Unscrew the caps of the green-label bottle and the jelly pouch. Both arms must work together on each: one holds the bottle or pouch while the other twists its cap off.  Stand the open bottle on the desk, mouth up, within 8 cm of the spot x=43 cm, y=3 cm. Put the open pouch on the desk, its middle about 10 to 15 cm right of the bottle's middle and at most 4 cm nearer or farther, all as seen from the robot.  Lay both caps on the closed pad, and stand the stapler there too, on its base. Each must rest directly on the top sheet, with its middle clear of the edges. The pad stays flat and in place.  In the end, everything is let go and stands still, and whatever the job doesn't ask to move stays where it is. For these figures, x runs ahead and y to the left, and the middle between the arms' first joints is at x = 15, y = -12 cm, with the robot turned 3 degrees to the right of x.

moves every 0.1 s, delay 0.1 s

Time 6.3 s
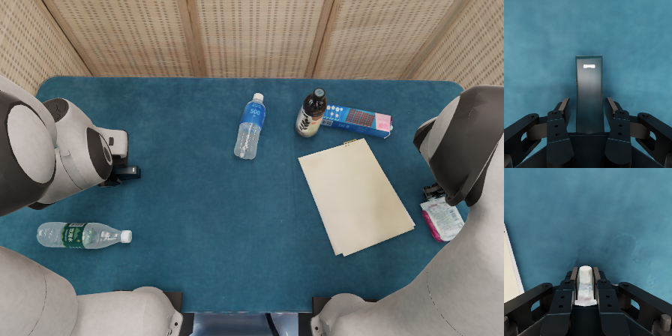C569 R630717313500600500597500526015e571565276 L408717328500600499512499401042e430560272

L503498499500500500460
L498499499500500500462
L499499499500500500471
L501499499500500500472
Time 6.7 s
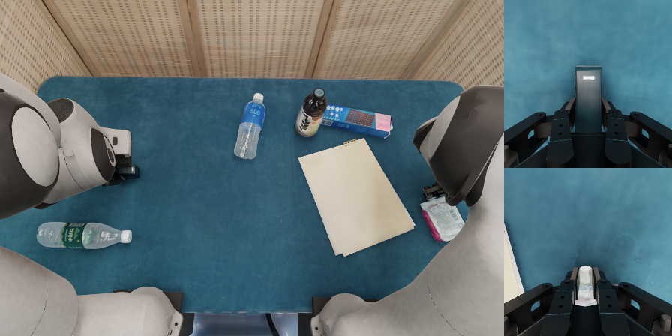C569 R630717313500600500597500526015e571565276 L409716329500600500513500401028e431560272

L501499499500500500472
hold
hold
hold
hold
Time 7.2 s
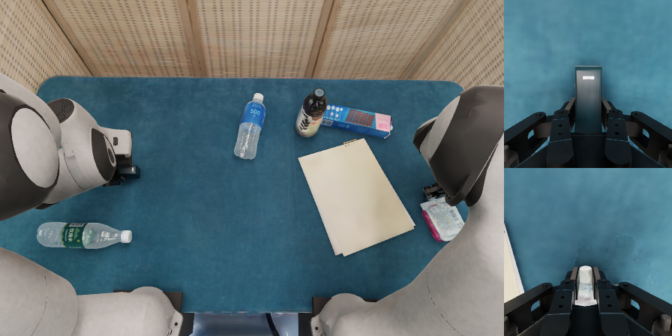C569 R630717313500600500597500526015e571565275 L409716328500600500513500401028e431559270

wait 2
R500493500 L502485501
R500486500 L505470503
R500479500 L511452504
R500477501 L514448502
R501479500 L534462497500490500490
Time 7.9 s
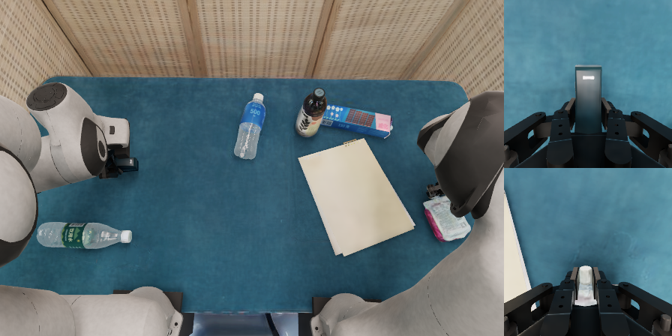C569 R630711313500600500597500526015e570562271 L412702330500600500513500401028e432554258

R501480501 L554478494500481500490
R501483502500506499490 L571496490499479500490
R501485502500511499490 L572500491500477501490
R501488502500516500490 L570501491500476500490
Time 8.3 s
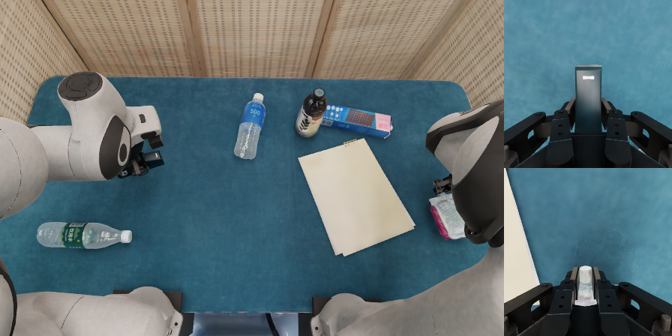C569 R631704313500600500598500520015e569558263 L436694327500600500539500408028e436551243

R502488502500519500490 L572501491500477500490
R503487502500520500490 L572501491500477500490
R503487503500520500490 L572501492500476500490
R503488503500520500490 L573501491500476500490
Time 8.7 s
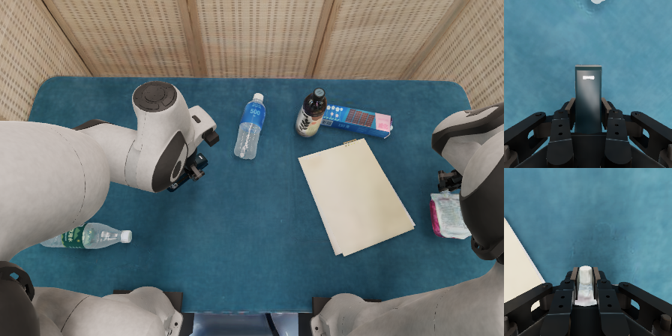C569 R631700314500600500600500491015e569556259 L466694322500600500570500428028e441551242

R504488503500520499490 L573501491500477500490
R502488503500520500490e508496484 L572501491500477500490
R502487504500520500490e510495482 L571502492500477500490
R504487503500520500490 L571502492499477500490
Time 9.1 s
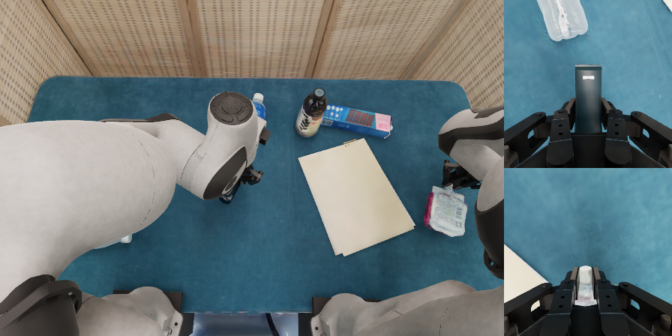C569 R632695315500600500592500461015e571555254 L497694318500600500591500458028e448553247

R504488503500520500490 L573502492499476500490
R502489503500520500490 L573501492500476500490
R503489503500520499490 L572502492500477500490
R503489503500520500490 L572502491500477500490
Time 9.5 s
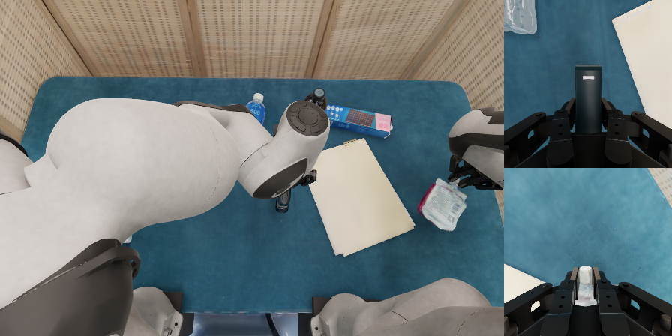C569 R634691315500600500575500434015e574554248 L527694313500600500600500493028e457557258

R503490503500520500490 L573502492499477501490
R503490503500519500490 L568505493500477501490
R503490502500520499490 L564508494500477501490
R503490502500520500490 L539525497500487500490
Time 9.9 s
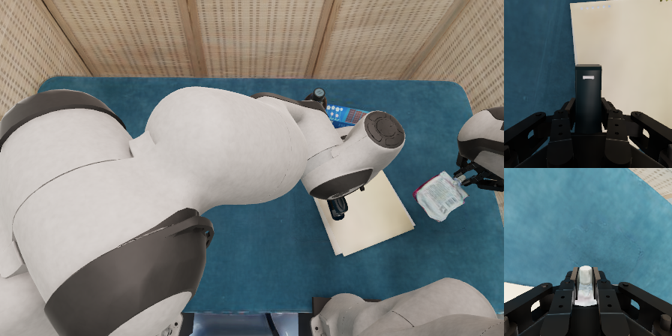C569 R635688316500600500552500414015e578553243 L557696309500600500596500529028e470565267

R504490503500520500490 L520539499
R503490504500520500490 L503542503
R502490504500520500490 L502533502
R503490502500520500490 L504518500
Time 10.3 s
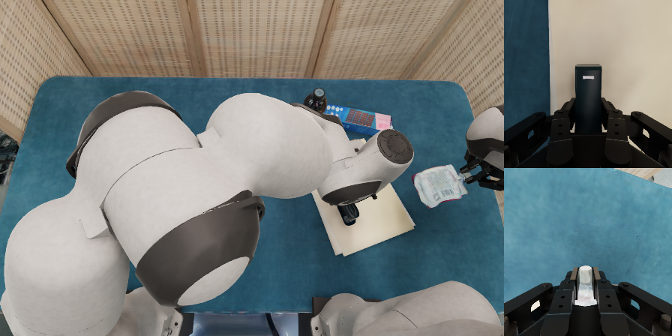C569 R636684317500600500523500403015e579553239 L564710308500600500594500535028e479574273

R504490502500520499490 L503514500
R502493502500511499490 L502508501
R500497502 L502504501
L502500500
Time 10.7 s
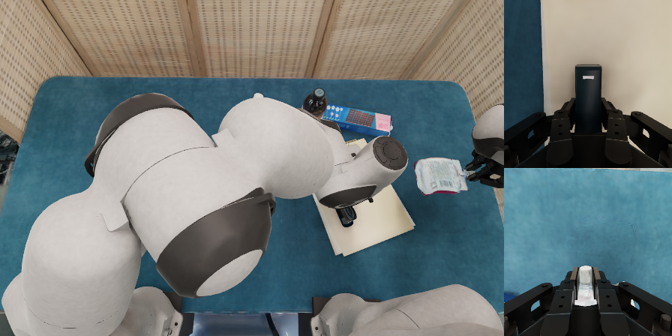C569 R637682317500600500502500400015e580553237 L564715308500600500594500535028e482577275

hold
hold
hold
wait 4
L501500500500500500537
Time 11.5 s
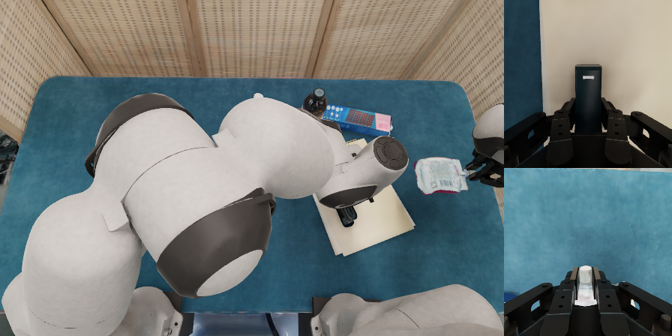C569 R637681317500600500502500400015e580553237 L564715308500600500594500535028e482577275

L501500500500500500537
L501485500500500500540
L500471499500500500539
R485499500 L495455500500500501530
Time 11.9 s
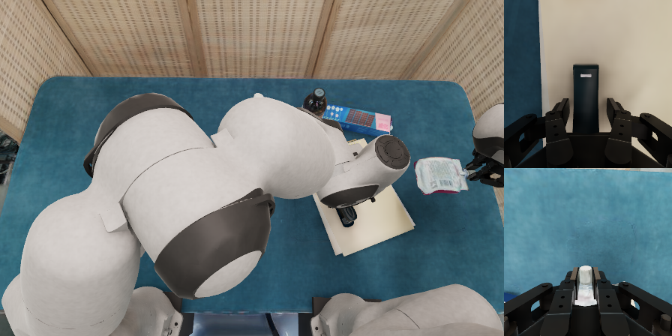C569 R637681317500600500502500400015e580553236 L565712309500600500594500535050e481575273

R471499500 L491451499499500501521
R452498499 L477458501501502489512
R446497497 L464464502504504478500
R440496498 L453480499503504475500
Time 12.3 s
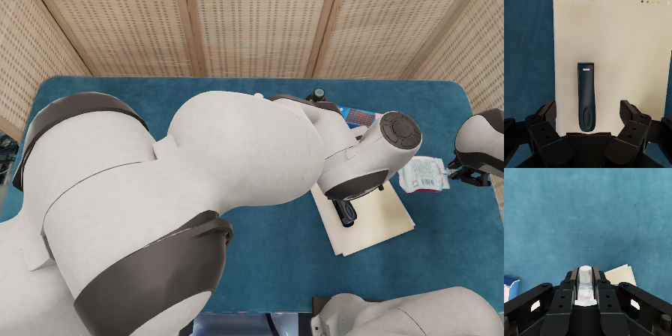C569 R623681318500600500502500400015e582553229 L561692310510599502594490533075e470565265

R466497499 L460491499503503482500
R467498498 L483492500501503486500
R483498498 L486492502501503488500
R486499499 L481493501502502489500
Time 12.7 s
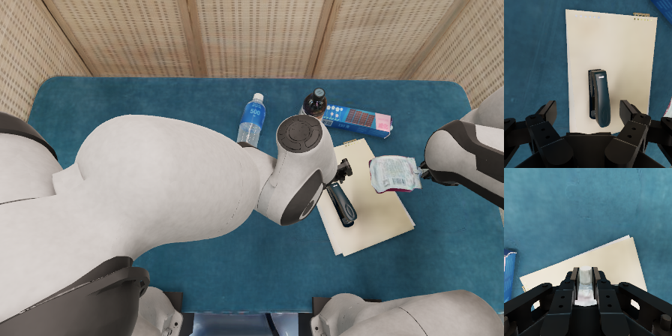C569 R606680318500600500502500400015e582554221 L547687311535593505589465529075e458556256

R504500499 L482498500503501493500
R479498499 L478499499502501494500
R474499500 L479495501501502490500
R484499499 L479492502503502487500
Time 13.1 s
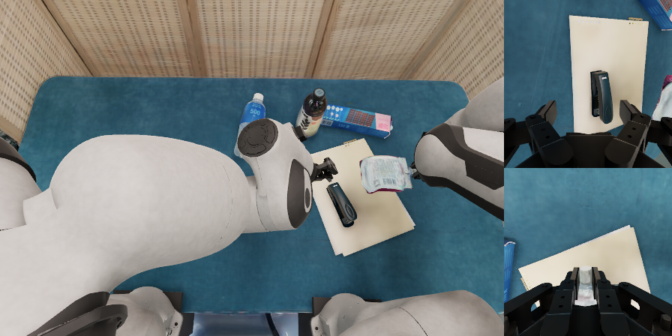C569 R599680318500600500502500400015e581554219 L539686311546589506585454526075e455554251

R481498499 L471492500503503483500
R479498499 L472490501504503483500
R456497499 L453486506506504475500
R453496499 L444482506507505468500
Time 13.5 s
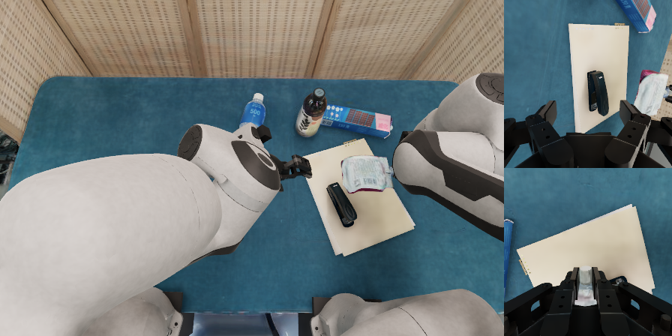C569 R591679318500600500502500400015e581554217 L529683312563577507575437521075e452553241

R438492499 L431481505507505463500
R437491499 L430482505507506464500
R443489500 L437482507507507466500
R443489500 L439484508506507467500
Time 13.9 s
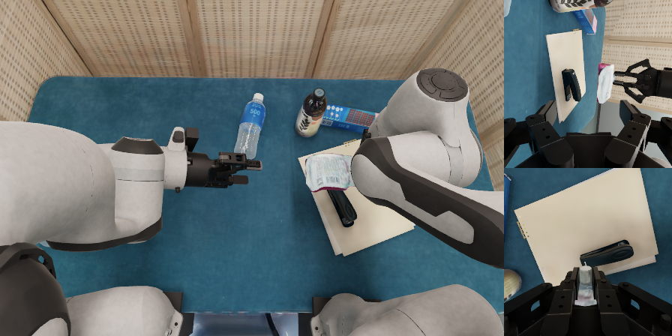C569 R565677318500600500502500400015e580554216 L501674315595531507531405508075e442553247

R441489499 L451487506505506474500
R441489500 L460490504505504480500
R443489501 L484493501503503491500
R444490501 L497498500
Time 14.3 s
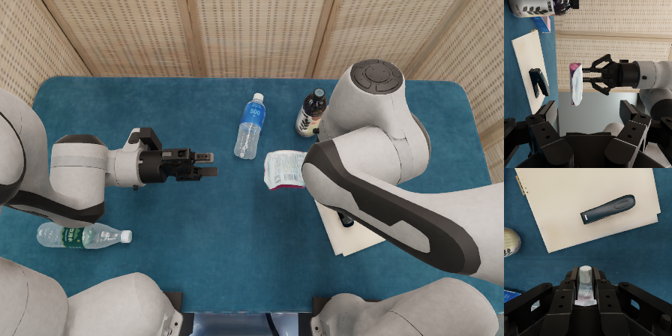C569 R539672317500600500502500400015e578553219 L481669317600496502496400500075e424560271

R455491500 L503500499
R465493500 L502499499
R485496501
R496499501
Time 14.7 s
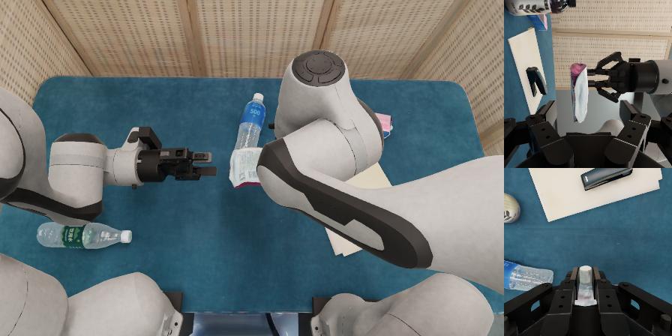C569 R521669318500600500502500400015e573552224 L481668317600495501495400500075e423561272

R503500500
hold
hold
hold
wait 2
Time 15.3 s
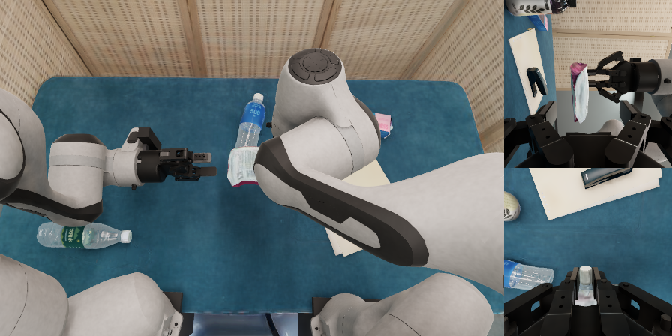C569 R521669318500600500502500400015e573552225 L481668317600495501495400500075e423561271

hold
hold
hold
L509505500500500497485
L518509500500500495485
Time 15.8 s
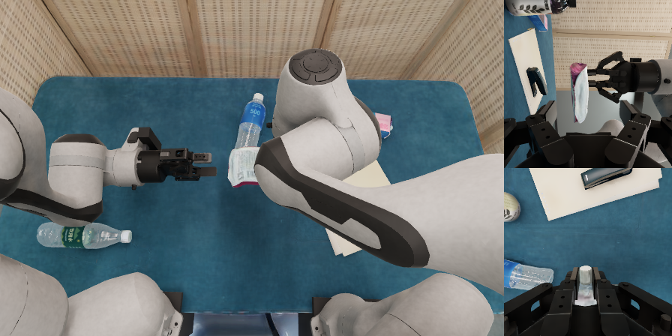C569 R521669318500600500502500400015e573552225 L482668317600495501495400500073e423561272

L528510501500500495489
L529505503
L527499503
L525497501
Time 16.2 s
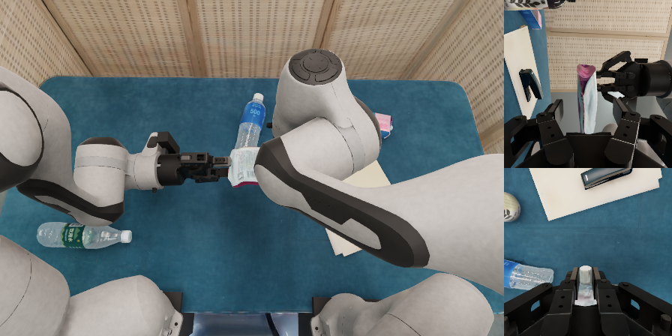C569 R521669318500600500502500400015e573552225 L492671317599490501490401500060e424564278

L514499500500500499460
L504500501500500499460
L497500501500499500460
L498500501500500500460
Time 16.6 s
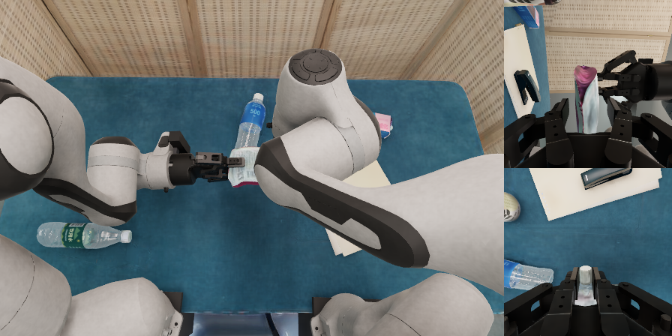C569 R521669318500600500502500400015e573552225 L497671317599490502490401500042e427564278

L500499499500500500463
L500499500500501499472
L500499500500501499481
L500499500500500499482
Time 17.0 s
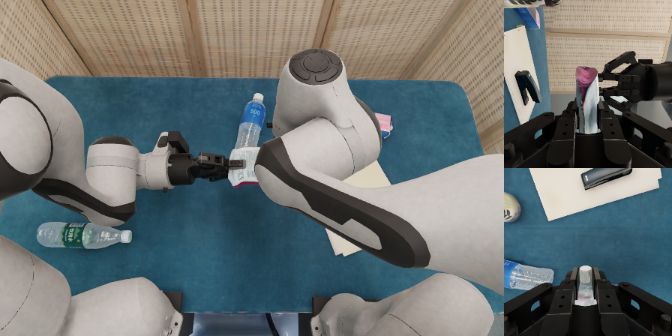C569 R522669318500600500502500400015e573552224 L497671317599490502490401500018e426564278

L500499499500500500482
L500499499500500500482
R500501500500500500525
R500501500500500500525
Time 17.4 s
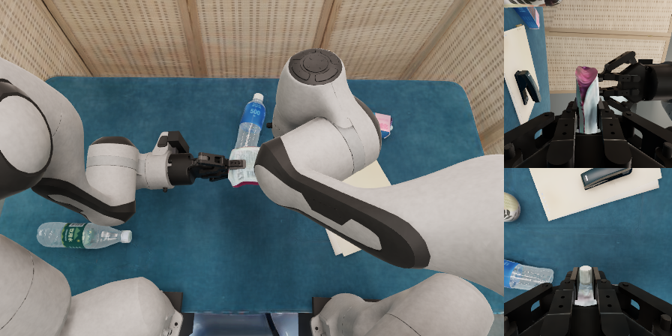C569 R521669318500600500502500400015e573552224 L497671317599490502490401500018e426564278

R503500500498506513525
R507498500497512526516
R511496499496513532507
R508498496496513530500
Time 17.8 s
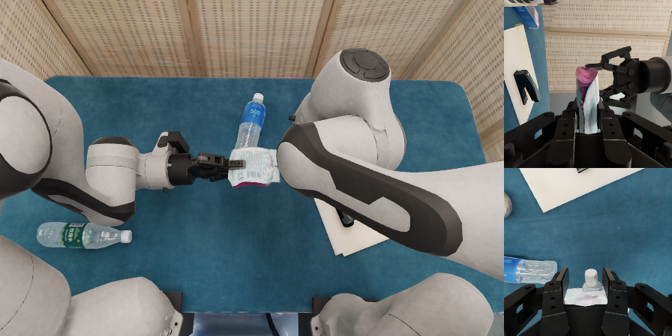C569 R523668319482598499492497400040e577553223 L497670317599489501489401500018e426564278

R501500498485517526500
R501501499474520524500
R501498502469519523500
R501497505470519522500
